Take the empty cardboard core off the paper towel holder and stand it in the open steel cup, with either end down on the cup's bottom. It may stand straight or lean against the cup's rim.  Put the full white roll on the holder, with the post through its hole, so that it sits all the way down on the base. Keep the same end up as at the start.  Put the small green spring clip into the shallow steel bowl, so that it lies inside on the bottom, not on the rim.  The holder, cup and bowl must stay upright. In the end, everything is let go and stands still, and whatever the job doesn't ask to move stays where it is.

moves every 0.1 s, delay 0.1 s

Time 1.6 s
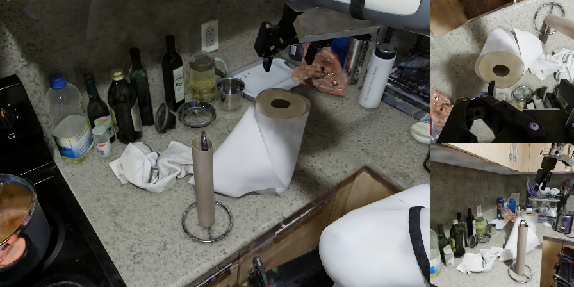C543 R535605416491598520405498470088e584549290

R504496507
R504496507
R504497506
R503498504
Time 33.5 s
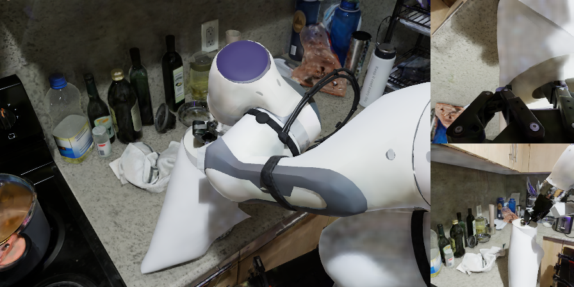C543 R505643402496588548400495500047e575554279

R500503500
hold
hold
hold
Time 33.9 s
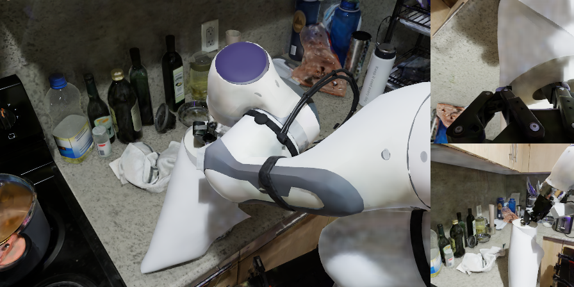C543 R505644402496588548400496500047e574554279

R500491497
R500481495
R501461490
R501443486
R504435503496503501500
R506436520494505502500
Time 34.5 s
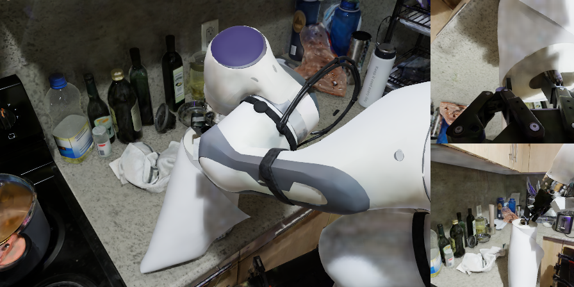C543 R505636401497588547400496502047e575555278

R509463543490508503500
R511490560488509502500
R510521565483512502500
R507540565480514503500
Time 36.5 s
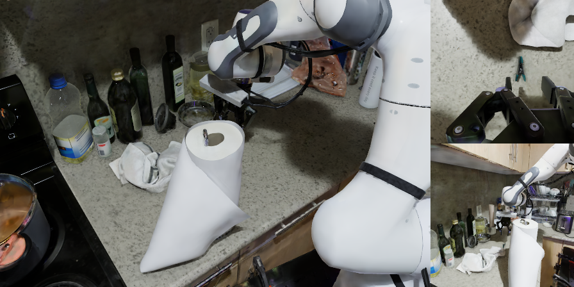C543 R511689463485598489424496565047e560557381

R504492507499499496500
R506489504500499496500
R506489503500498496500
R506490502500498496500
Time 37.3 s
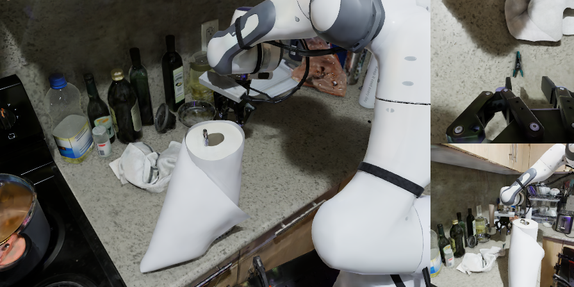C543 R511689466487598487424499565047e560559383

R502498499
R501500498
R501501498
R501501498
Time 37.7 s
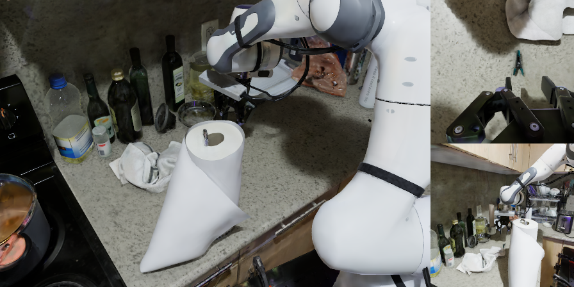C543 R512688466488598487424499565047e560559383

R500501498
R500501498
R500501498
hold
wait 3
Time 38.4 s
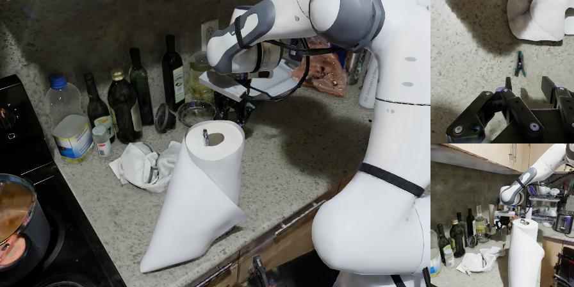C543 R512688466488598487424500565047e559559383

hold
R498512499
R496525498
R494544497
R491559497
R491558499
R491551501
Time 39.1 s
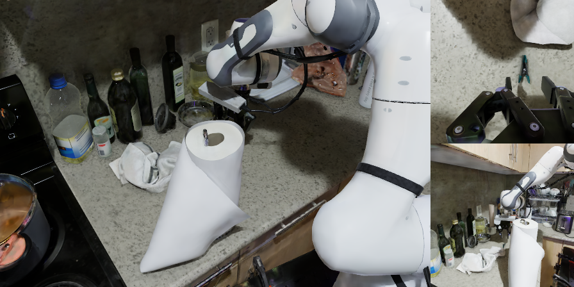C543 R511697463488598487424500565047e559561385

R493536504
R494524507
R495515508
R495511509
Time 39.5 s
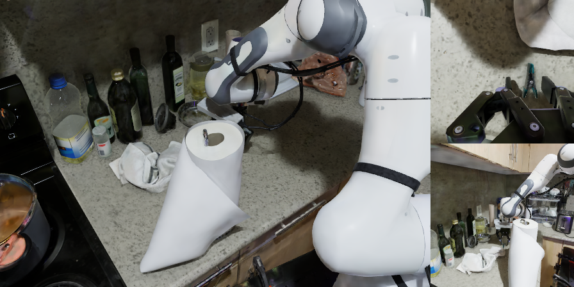C543 R510707461488598486424500565047e557566390

R496509509
R496509509
R496509509
R496509509
R496509509
R496509508
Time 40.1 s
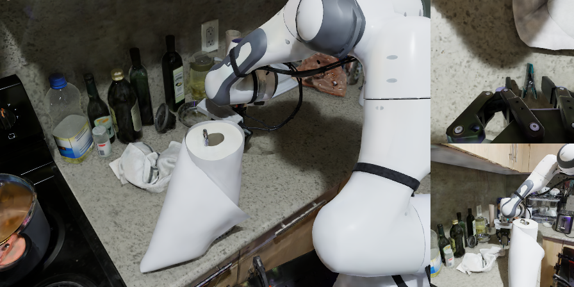C543 R510708462488598487424500565047e557567390

R497507506501500500460
R498504504501500500460
R499501502500500500460
R500499500500500500466
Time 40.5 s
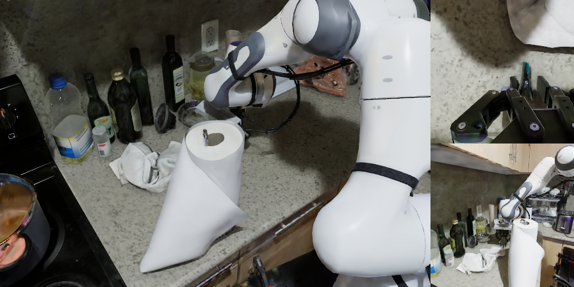C543 R509710463488598487424499565030e556569392

R501498500500500500476
R501498498500500500485
R501498498500500500488
R501498498500500500488
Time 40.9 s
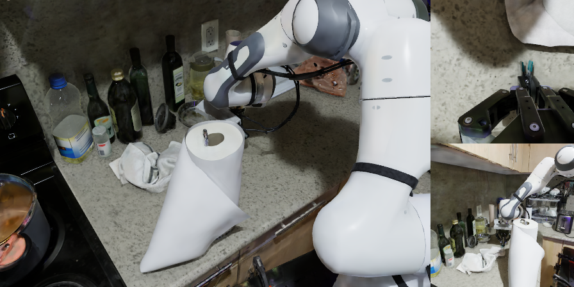C543 R509710464488599488424499565013e556569392

R501498498500500500488
R501498498
R501498498
R501498498
R501498498
R501498498
R501498498
R501498498
R501498498
R503477501
R506455505
R508436507
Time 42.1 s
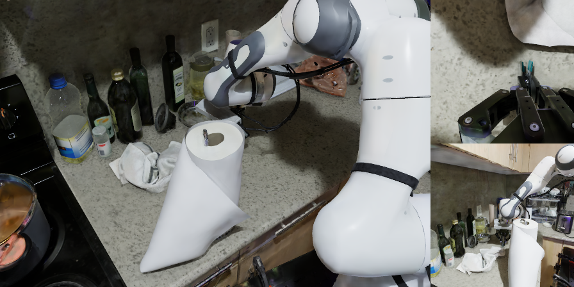C543 R509708464488599488424499565013e557568390

R509424506
R505443502
R501466498
R498489495497498502490
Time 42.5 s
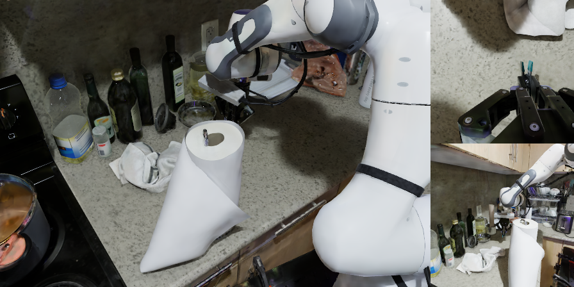C543 R512687468490599490425499566013e558559383

R496503494497498502490
R496506495497498503490
R495505497497499503490
R496503500498499502490
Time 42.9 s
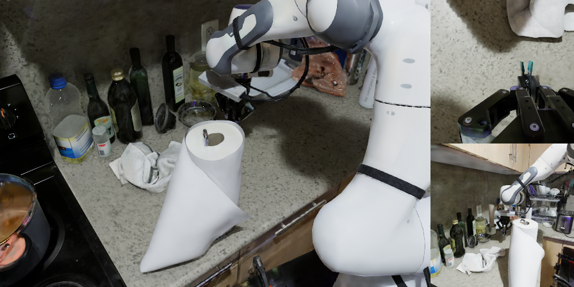C543 R512687466490599489424499565013e558558381

R497502502
R497501503
R497500503
R498500504
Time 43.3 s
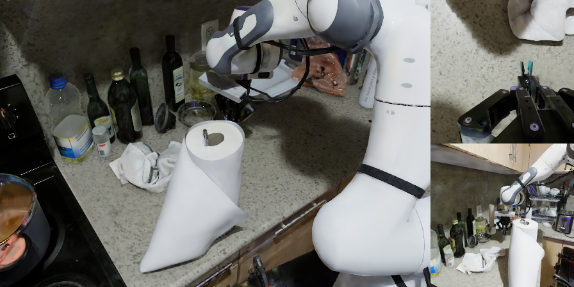C543 R512688465489599488424499565013e559558382

R499500503
R500500502
hold
hold
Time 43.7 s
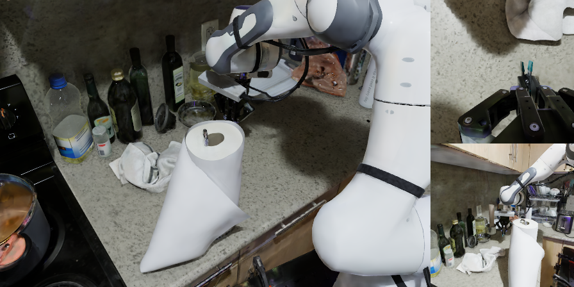C543 R511688466488599488424499565013e558559383

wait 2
R491501513503500502490
R482502527506500503490
R469504545511500505490
R460508557514500506490
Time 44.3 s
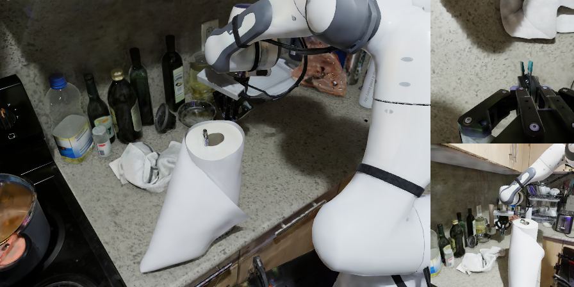C543 R509687470487599490424496565013e558560384

R454511564515500507490
R453512567516500507490
R454514570516500507490
R455514571517500506490
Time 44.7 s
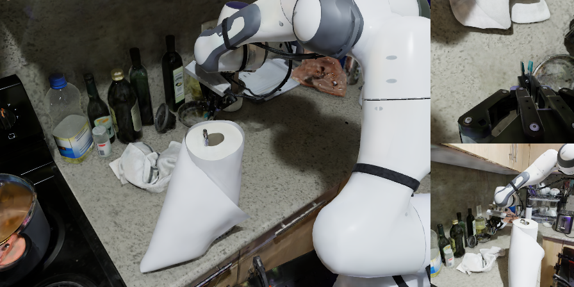C543 R496688486479598503425481563013e555568390

R465526559514500504490
R473537547512500502490
R484544532508499500490
R491544522506499499490
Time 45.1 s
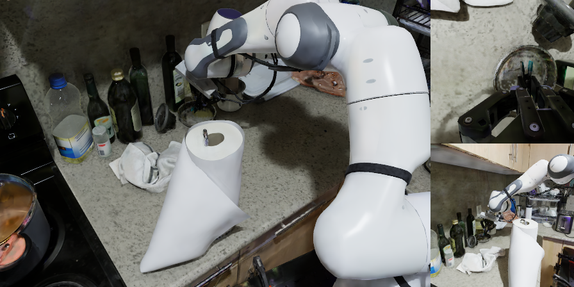C543 R486697501473595514427470562013e550581398

R495534516505499499490
R496523513505499498490
R497512511505499498490
R496506510505499498490
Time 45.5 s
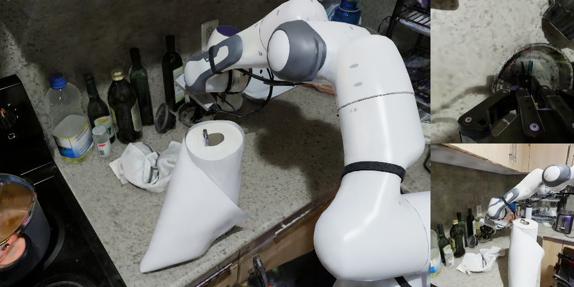C543 R486707502472595514427470561013e549588401

R497501509505499498490
R497500508505499498490
R498500507505499498490
R498500507505499498490
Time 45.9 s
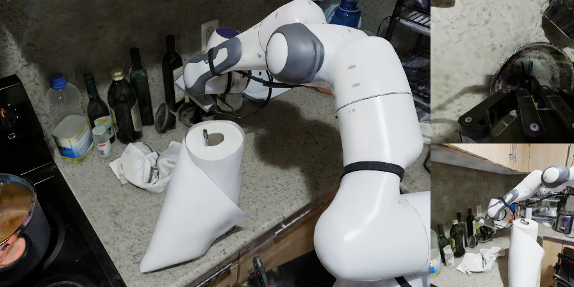C543 R485707503472595515427469561013e548590402

R498500506504499498524
R498501506504499498524
R498501505503500498523
R499501503502500499514
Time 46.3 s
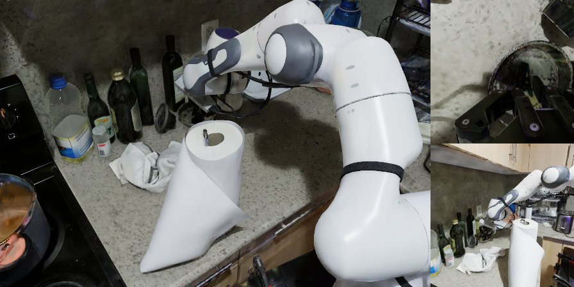C543 R485707504473595517426468560027e548590402

R500500502501501499505
hold
hold
hold
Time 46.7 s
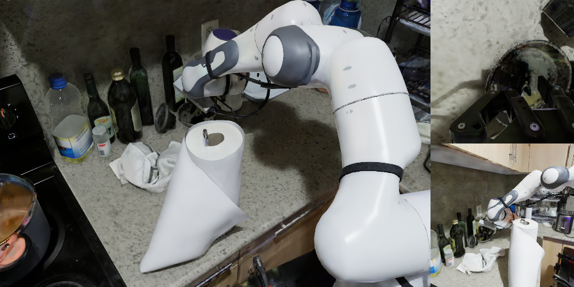C543 R485708505474595518426468559036e547590402

hold
hold
hold
R503489497
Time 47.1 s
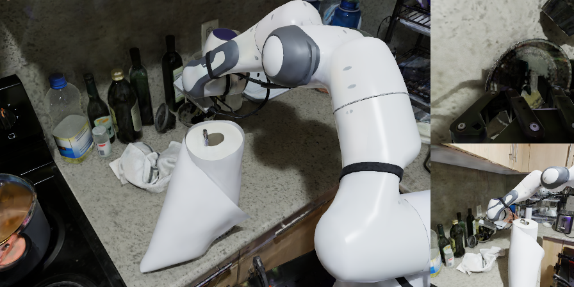C543 R485708505474595518426468560036e547590401

R506477495
R511460490500499500540
R517446485499499500540
R523439474498499500540
R526436464497499500540
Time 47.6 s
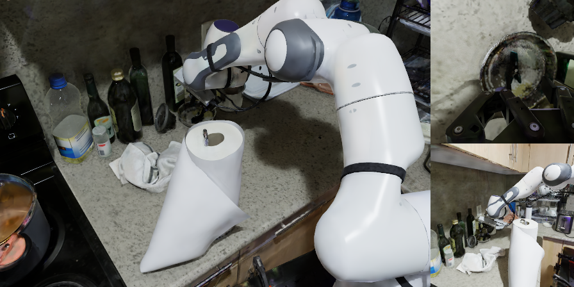C543 R486699507474594521427466559052e548585399

R525443459496499500531
R523450457496499500522
R519463459496498500513
R515472463496498500500
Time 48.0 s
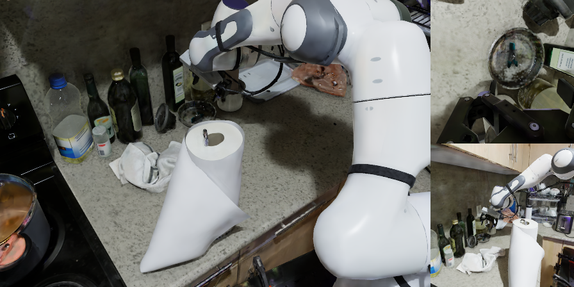C543 R492682503475594522427466560086e552572393

R511484469496497501500
R507491475496497501500
R505496479496497501500
R504498481496497501500
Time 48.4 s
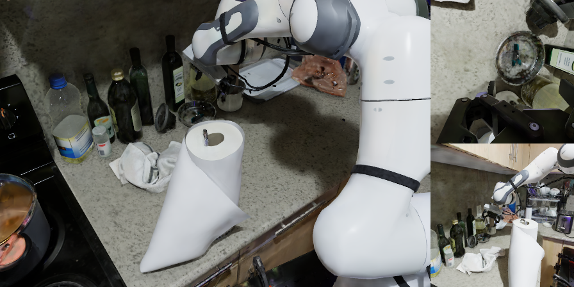C543 R495677499475594522427467560088e554566389

R503497483497497501500
R502497484497497501500
R503496486498498501500
R502496490
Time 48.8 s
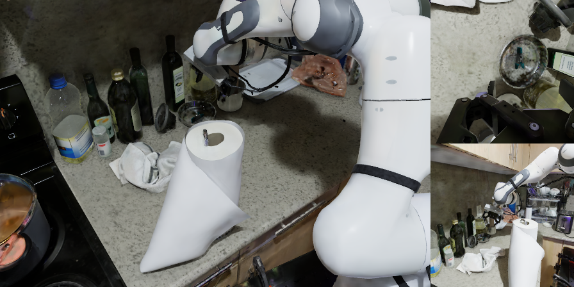C543 R495678496474595519427468560088e555565388

R502497494
R501499498
hold
R499502502
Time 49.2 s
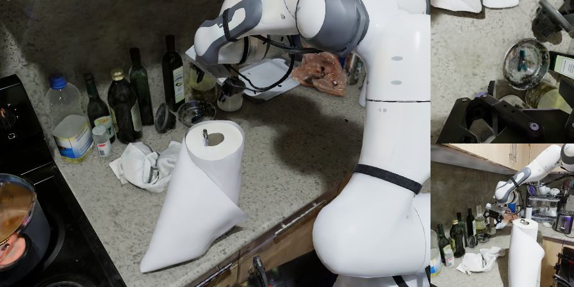C543 R496676494474595518426468559088e556563386

R499502502
R499501503
R499501503
R499501503
R499501503
R499501503
R499501503
R499501503
R499501503
R499501503
R499501503
R499501503
R499501502
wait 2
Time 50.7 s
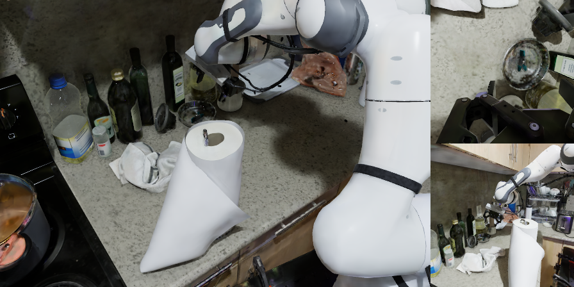C543 R496677494474595518426468560088e556563387

hold
hold
hold
hold
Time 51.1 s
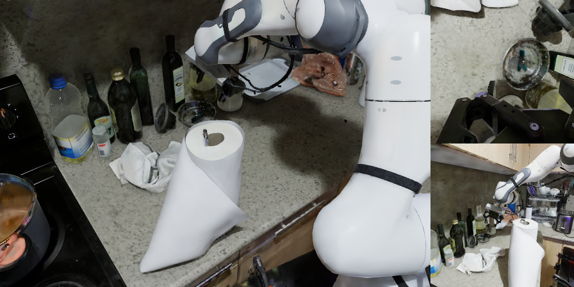C543 R496677495474595518426468560088e556564387

done
